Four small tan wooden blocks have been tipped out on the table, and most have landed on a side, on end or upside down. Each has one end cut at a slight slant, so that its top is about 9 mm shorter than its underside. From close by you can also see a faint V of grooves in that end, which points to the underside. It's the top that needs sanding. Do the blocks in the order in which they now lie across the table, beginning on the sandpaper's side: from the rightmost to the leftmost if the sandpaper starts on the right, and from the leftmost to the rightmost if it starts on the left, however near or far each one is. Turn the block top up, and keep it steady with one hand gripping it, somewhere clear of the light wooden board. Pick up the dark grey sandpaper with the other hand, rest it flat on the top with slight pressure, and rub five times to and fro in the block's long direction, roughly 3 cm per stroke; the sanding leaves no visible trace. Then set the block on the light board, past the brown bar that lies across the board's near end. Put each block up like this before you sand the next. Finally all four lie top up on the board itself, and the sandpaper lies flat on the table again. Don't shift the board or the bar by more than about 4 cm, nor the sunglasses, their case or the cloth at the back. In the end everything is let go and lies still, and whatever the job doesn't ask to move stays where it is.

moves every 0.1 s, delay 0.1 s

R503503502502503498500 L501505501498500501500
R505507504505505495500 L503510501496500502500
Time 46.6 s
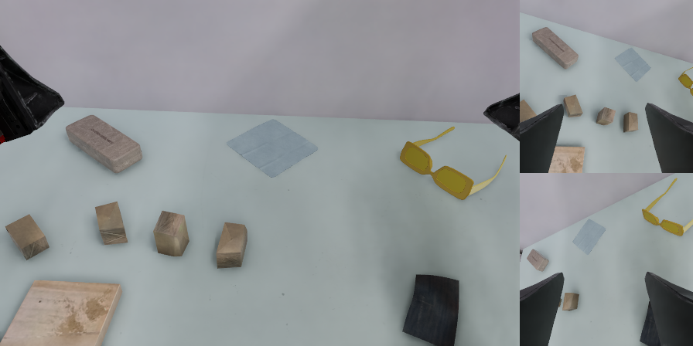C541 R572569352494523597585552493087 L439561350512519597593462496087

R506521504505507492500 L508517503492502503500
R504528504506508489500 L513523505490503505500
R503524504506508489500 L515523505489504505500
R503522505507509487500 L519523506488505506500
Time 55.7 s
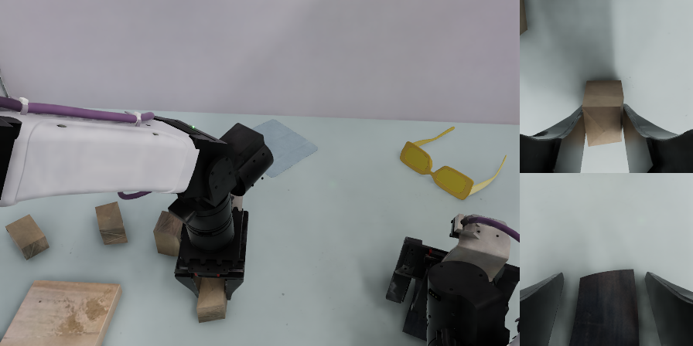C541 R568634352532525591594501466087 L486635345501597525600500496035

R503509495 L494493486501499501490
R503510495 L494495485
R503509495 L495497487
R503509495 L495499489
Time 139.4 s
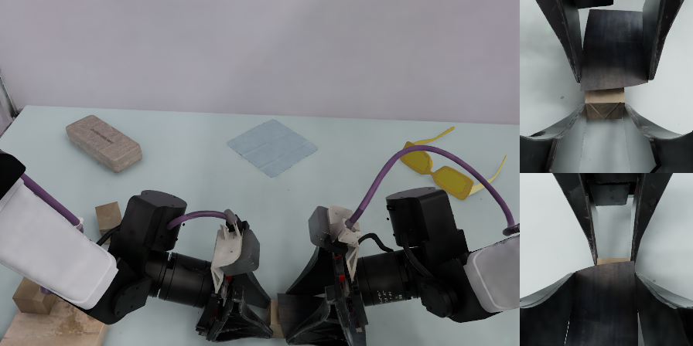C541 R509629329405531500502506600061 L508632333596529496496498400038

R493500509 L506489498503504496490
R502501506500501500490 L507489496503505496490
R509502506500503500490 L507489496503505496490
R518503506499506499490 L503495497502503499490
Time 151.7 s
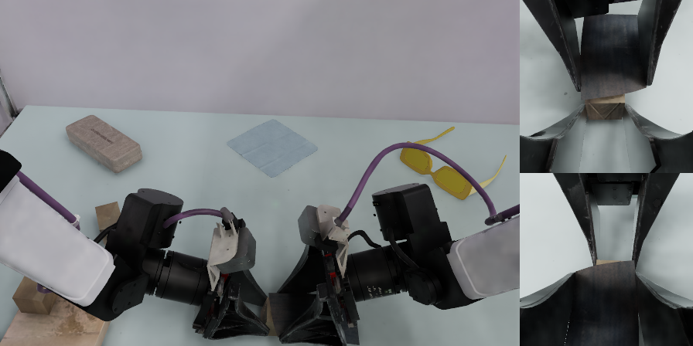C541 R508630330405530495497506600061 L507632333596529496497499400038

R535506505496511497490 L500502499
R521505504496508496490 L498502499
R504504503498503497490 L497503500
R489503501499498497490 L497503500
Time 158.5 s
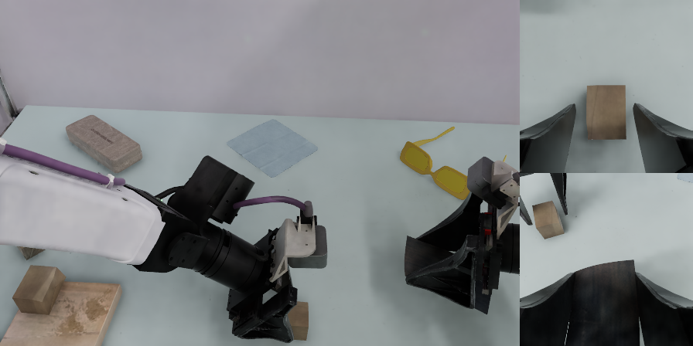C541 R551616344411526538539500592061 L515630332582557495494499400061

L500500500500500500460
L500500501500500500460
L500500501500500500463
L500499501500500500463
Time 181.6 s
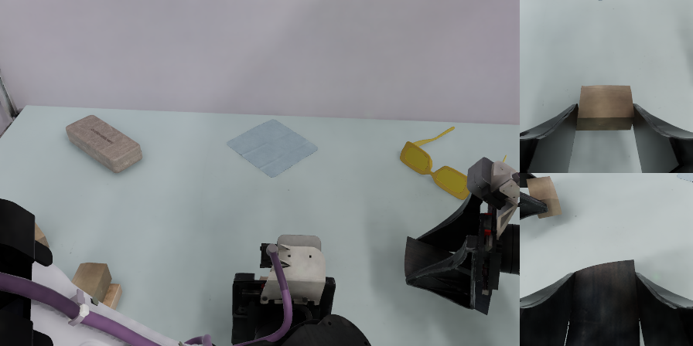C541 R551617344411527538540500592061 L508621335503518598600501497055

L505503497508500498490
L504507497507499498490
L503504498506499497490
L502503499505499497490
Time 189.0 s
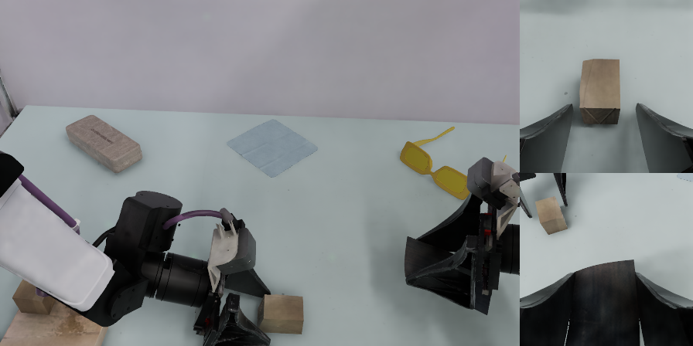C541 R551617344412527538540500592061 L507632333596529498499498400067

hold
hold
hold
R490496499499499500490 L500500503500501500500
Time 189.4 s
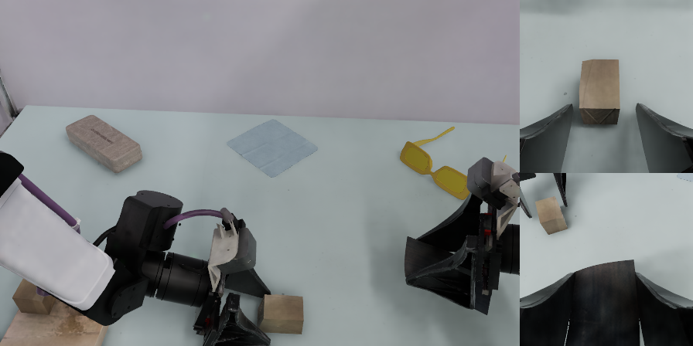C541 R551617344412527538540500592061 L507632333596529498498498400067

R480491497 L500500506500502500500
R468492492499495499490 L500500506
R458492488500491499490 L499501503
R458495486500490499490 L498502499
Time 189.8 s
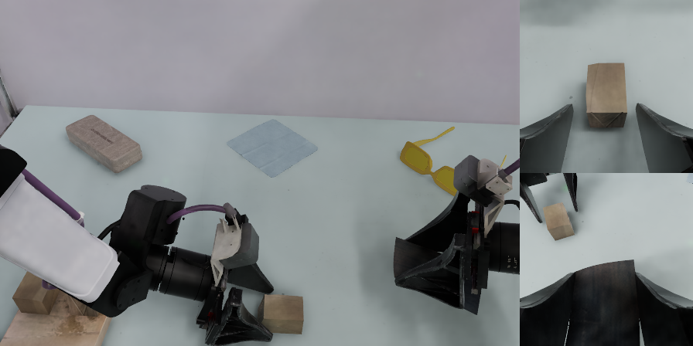C541 R543615342409527532534502594061 L507632335596529497497499400067

R458499489500489498490 L498502498
R458501494501489498490 L498501499
R461502498502490498490 L498501499
R460505500501491499490 L498501499
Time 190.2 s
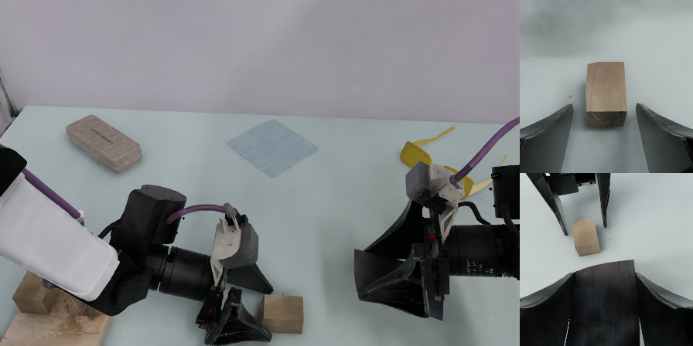C541 R531616337406528521522503597061 L507632335596529496496499400067

R461506499502492499490
R462506498502492499490
R470502501502494499490
R477503504503497500490 L499501499500500500460
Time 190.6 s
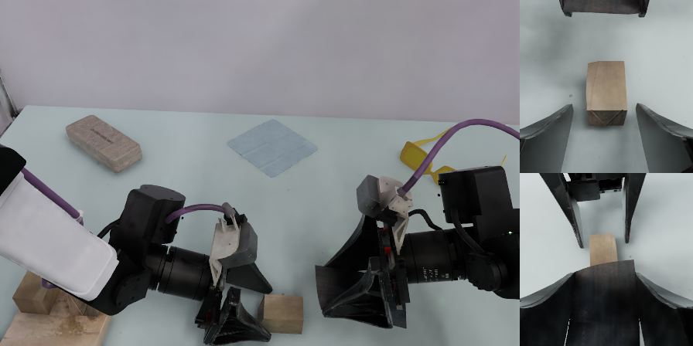C541 R520620333405530509511505599061 L507632335596529496496499400067

R481504505503499500490 L500501499500500500460
R482506504502499500490 L500501499500500500460
R483508502 L500501499500500500463
R486507502501499500490 L500501499500500500463
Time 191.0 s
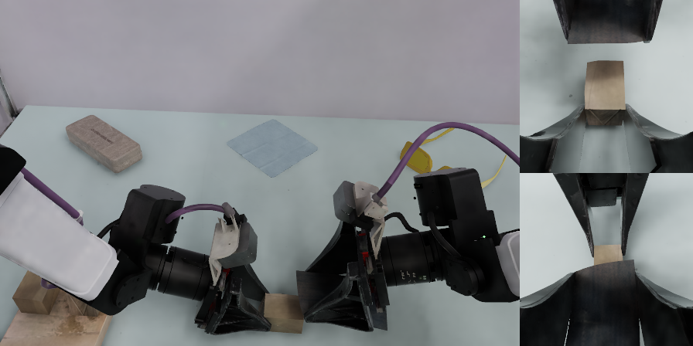C541 R515622333405530506507505600061 L507632335596529496496499400038

R489504503 L500501499500500500463
R492505504 L500501499
R494506504
R496507504
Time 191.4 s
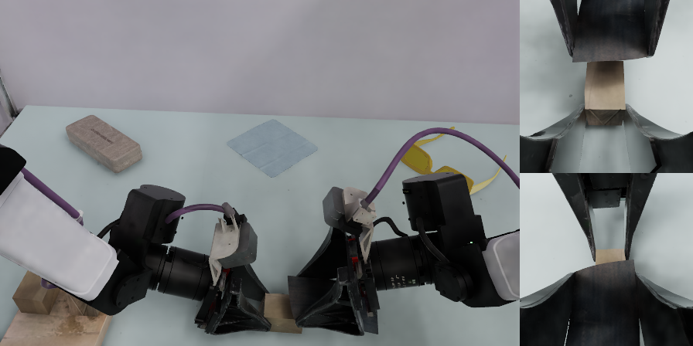C541 R513623333405530504506505600061 L507632335596529496496499400038

R496508503
R496508502
R497507502
R497506501
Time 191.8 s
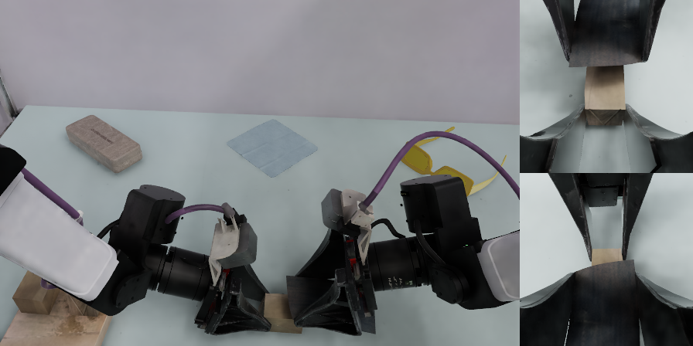C541 R513625333405530505506504600061 L507632335596529496496499400038

R497504500
R497504500
R497504500
R498504500
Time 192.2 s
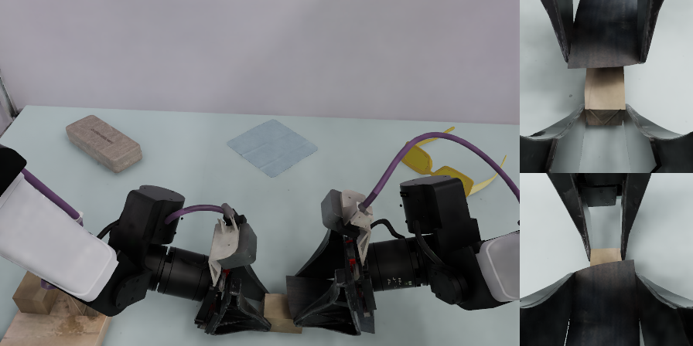C541 R512625334405529505506504600061 L507632335596529496496499400038

R498504499
R499503499
R500502499
hold
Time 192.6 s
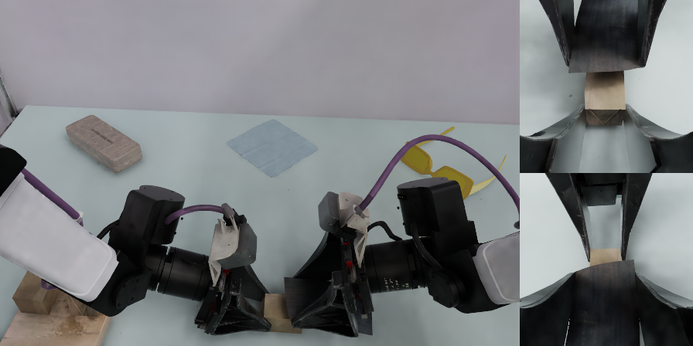C541 R512626334405530505507504600061 L507632335596529496496499400038

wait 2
R492502500500498500490
R484503500500495500490 L500500500
R481507501499495499490
R481506505500495500490
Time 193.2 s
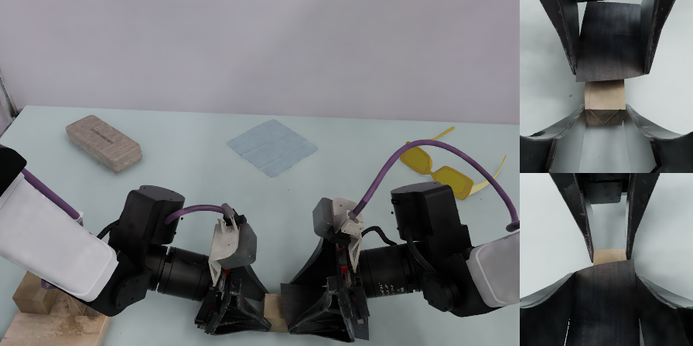C541 R509629332405531501504506600061 L507632335596529496496499400038

R487502509501497500490
R493501509500499500490
R502502507500501499490
R510502506499503499490
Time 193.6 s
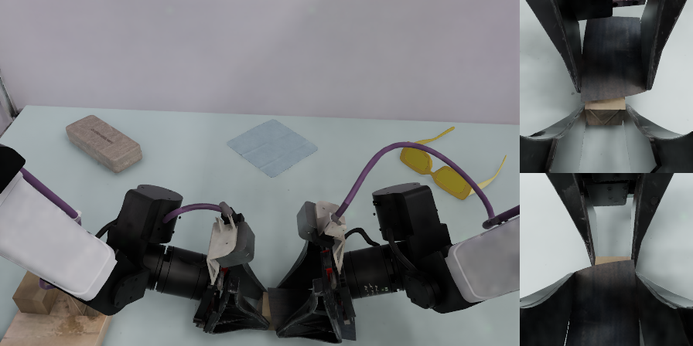C541 R507630332405531499502507600061 L506632335596529497497499400038

R518503505498506498490
R525504504498507498490
R532505504497510498490
R537506504495511497490
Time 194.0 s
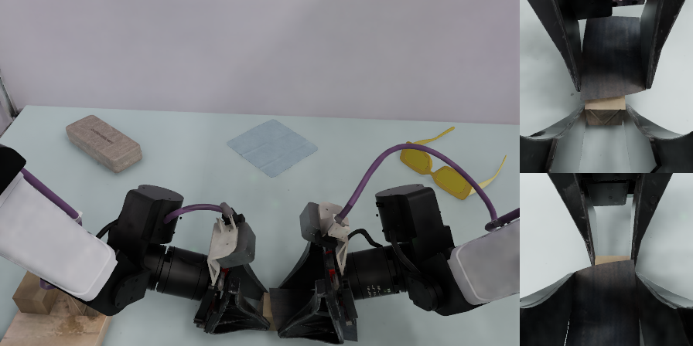C541 R508630332405530501503506600061 L507632335596528496497499400038

R521505504496507497490
R504504502498502497490 L498500502
R489503500499497497490 L498501502
R481502501500495498490 L498501502
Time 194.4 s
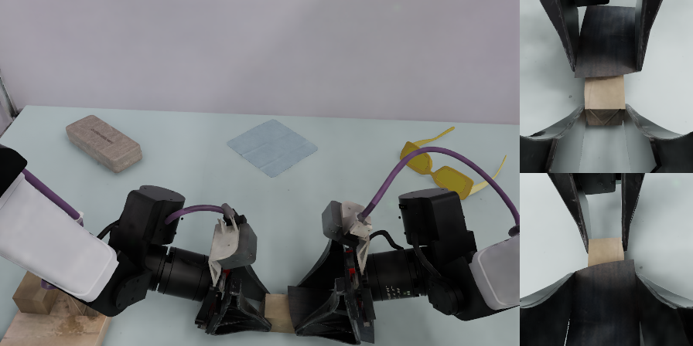C541 R513630333405530505508508599061 L507632335596528496496499400038

R475501502501494498490 L499500501
R472500501503493499490
R489501500501497498490
R506502501499501498490
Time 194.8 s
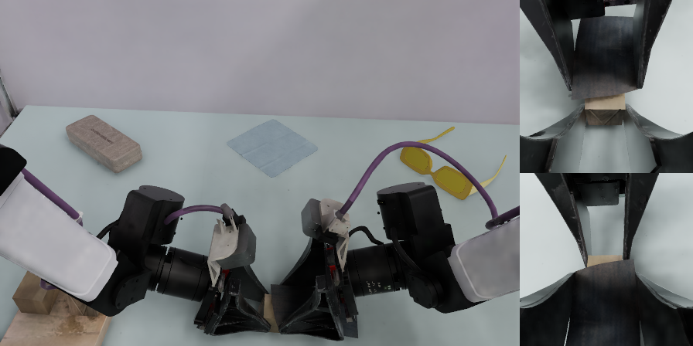C541 R507630334405530501503507600061 L507632335596528496496499400038

R519503502498505498490
R527504501497507498490
R533505500496509497490
R537506501495510497490
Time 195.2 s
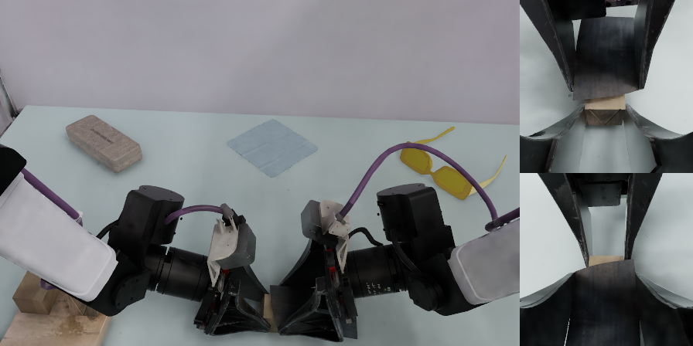C541 R509630333405530502504506600061 L507632335596528496496499400038

R520505500497505497490
R503504499498500497490
R489502499500496497490
R481501500501494498490
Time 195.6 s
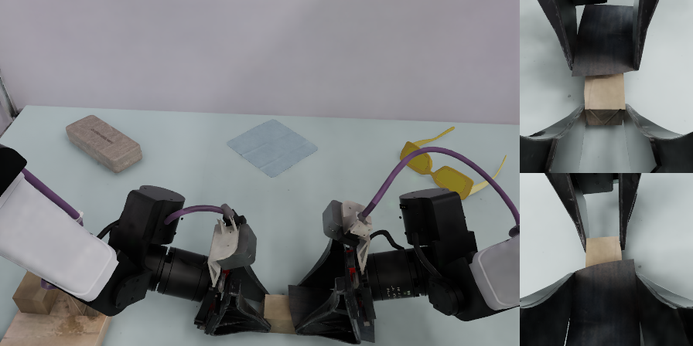C541 R513630334405530506509508599061 L507632334596528495496499400038

R475500500502493498490
R472500500503492499490
R489501501501497499490
R506502502499501498490
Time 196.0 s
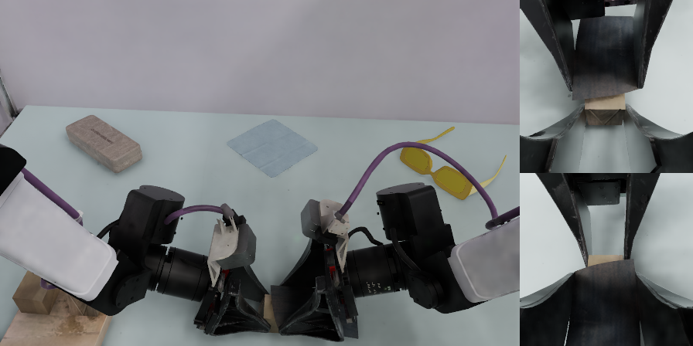C541 R507630333405531501503507600061 L507632335596528495495499400038

R519503502498505498490
R527504501497507498490
R533505500496509498490
R537505501495510497490
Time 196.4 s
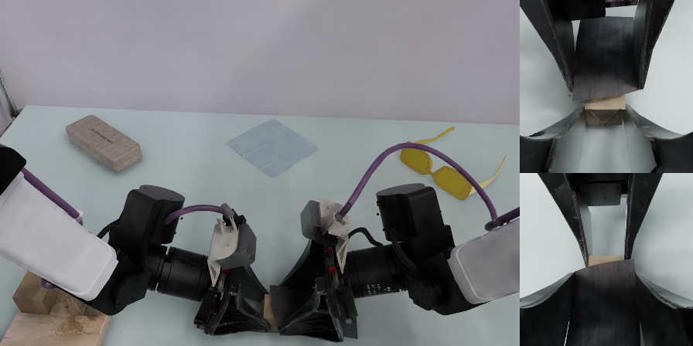C541 R509630333405530502504506600061 L507632335596528495495499400038

R520504500497505497490
R502503500498500497490
R488502499500496498490
R480501500501495498490
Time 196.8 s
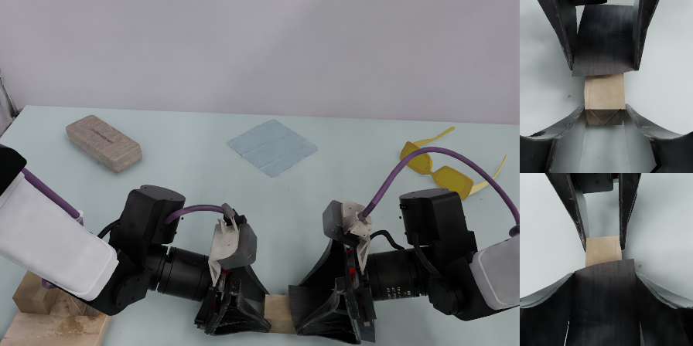C541 R513630334405530506509508599061 L507632334596529495495499400038

R474500500502493499490
R472499500503492499490
R489500501501497499490
R506501502499501498490
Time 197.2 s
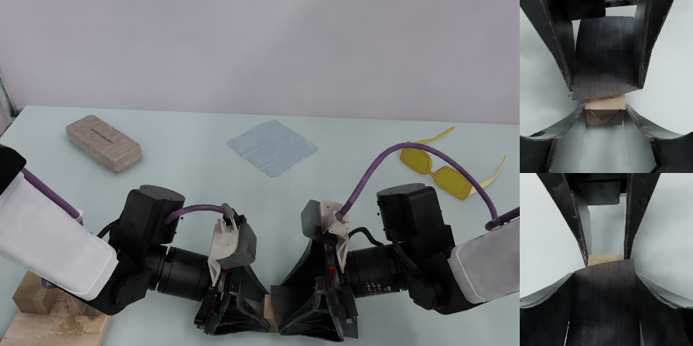C541 R507630333405530501503507600061 L507632335596529495496498400038

R520503502498505498490
R527503501497507498490
R534504500496509497490
R536505501495510497490
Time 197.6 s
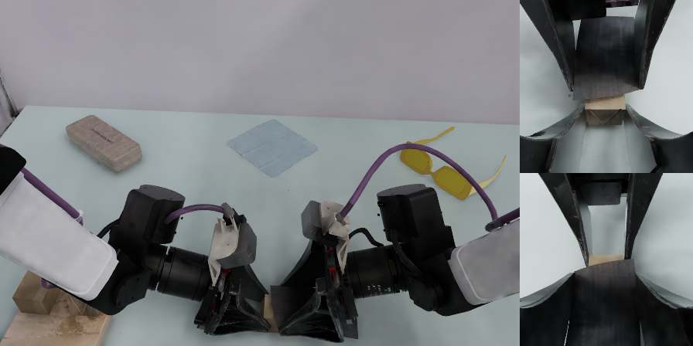C541 R510630333405530503505507600061 L507632335596529495496498400038

R519504500497505497490
R502503500499500498490
R488501499500496498490
R480500500501494498490
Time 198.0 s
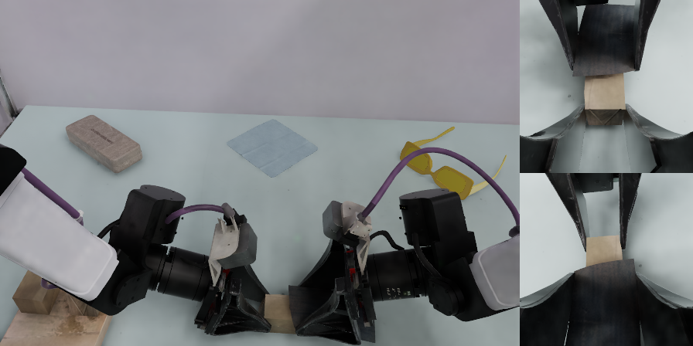C541 R513631333405530506509509599061 L507632335596529495496498400038

R474499501502493499490
R472499501503492499490
R490500502501497499490
R505501502500501499490
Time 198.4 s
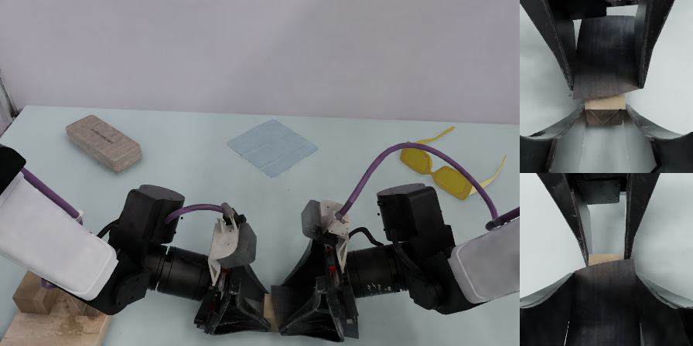C541 R507630334405531501503507600061 L507632335596529496496498400038

R519502501498504498490
R526503500497506498490
R533504499496508497490
R536504500496510497490
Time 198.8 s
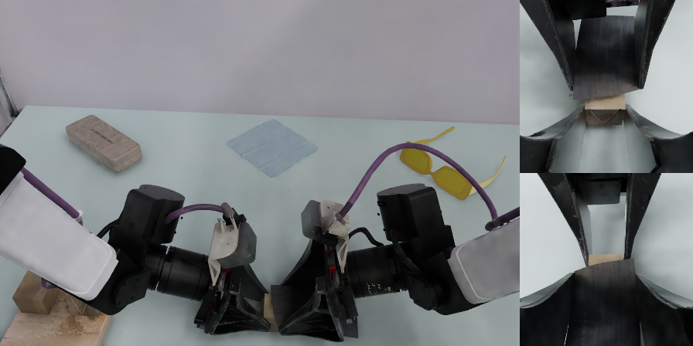C541 R510631333405530503505507600061 L507632335596529496496499400038

R519503500497505497490
R502502499499500498490
R487501500500496498490
R480500501501494499490
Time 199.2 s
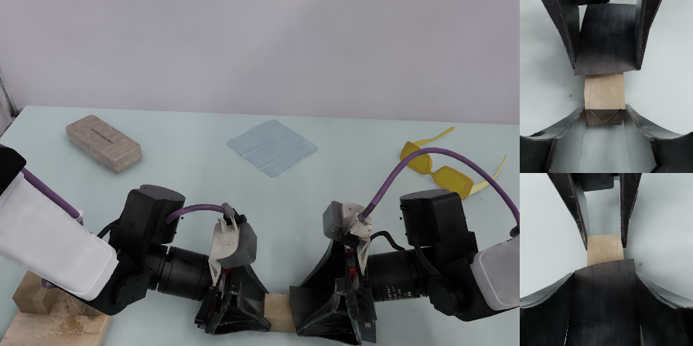C541 R514631333405531506509509599061 L507632335596529496496499400038

R473499501502492499490
R471498500503492500490
R491495501502497499490
R511493501502502499490
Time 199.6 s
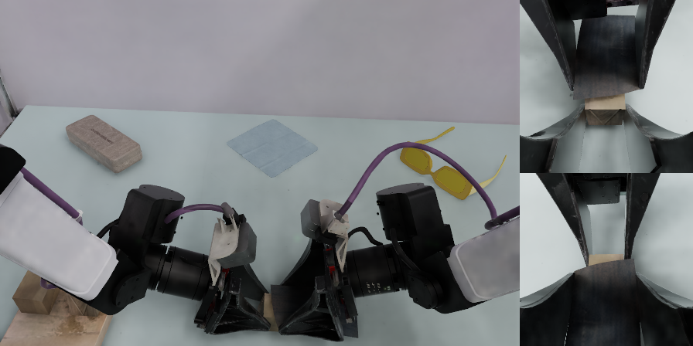C541 R507631333405531500503507600061 L507632335596529496497499400038

R525482501504506500490 L501500499500501500525
R533470499506508502490 L501499499500501500525
R534463502509509503490 L501499499500500500524
R529462509509508503490 L503498498500501504500
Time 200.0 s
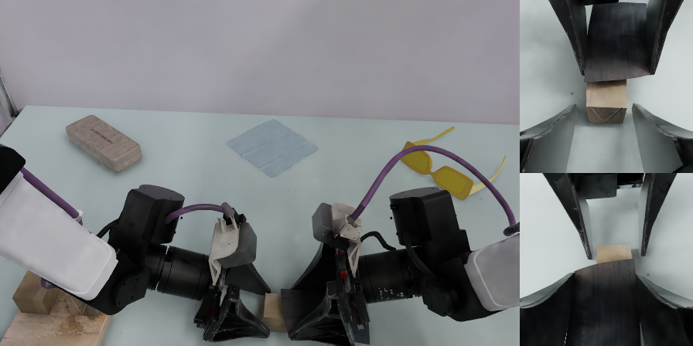C541 R512628332405531505507506600061 L506632335595530497497499400060

R526470510506506502490 L506497498501502509500
R533481512502506501490 L508495499501502514500
R541487513500508500490 L511491500502502517500
R539488511501506501490 L509492498502502516500
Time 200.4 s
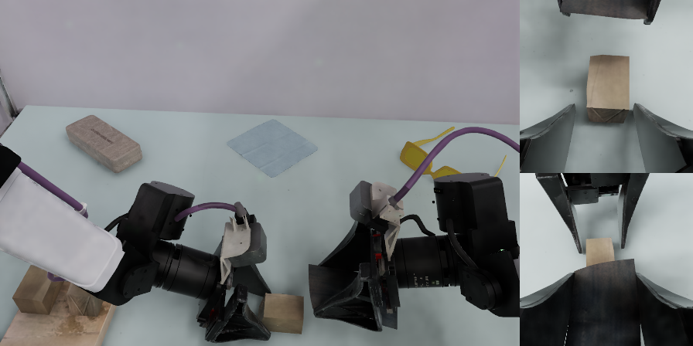C541 R521621335406529516517501599061 L508633336592538497498497400061

R540485510502507502490 L506494497501502517500
R539484509502508503490 L504496497501502518500
R536484507502508503490 L504495497501502516500
R535486506502507503490 L504493497502502515500
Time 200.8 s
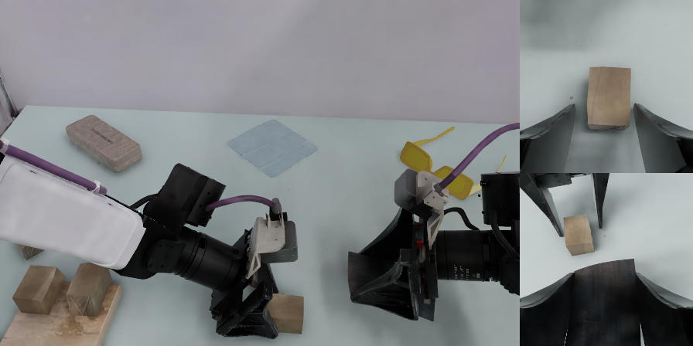C541 R534619340408530527528502596061 L510633336585553497498497400061

R529489504502504502490 L503494497502502513500
R526490503502503502490 L503492498502502511500
R522490502502502502490 L504491499502503509500
R518488502503501502490 L504492499502503507500
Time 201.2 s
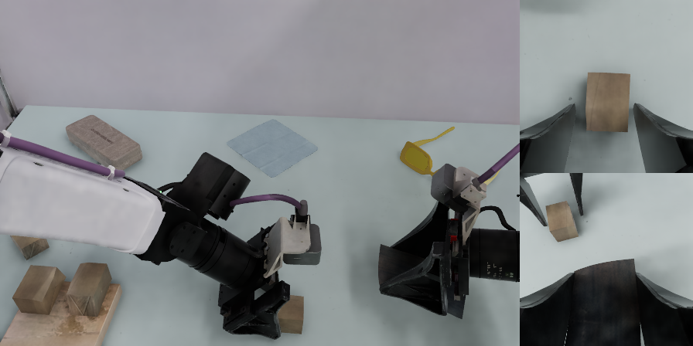C541 R543619342411530535537502593061 L511633335577564497498497400061

R512487502503500502490 L504494498502503505500
R510487503504499503490 L505495498501503505500
R509486503504499503490 L506495498501503506500
R511486504504499503490 L508494499502503506500
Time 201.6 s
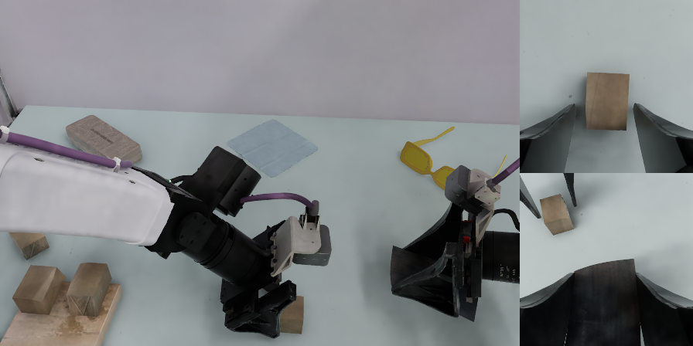C541 R547620342412530537539503592061 L511632335572569497498498400061

R511487505504499502490 L508496499501503507500
R511487505504499502490 L506500497500503508500
R509487506504499502490 L504502497500503507500
R506487505504498502490 L503503497500503504500
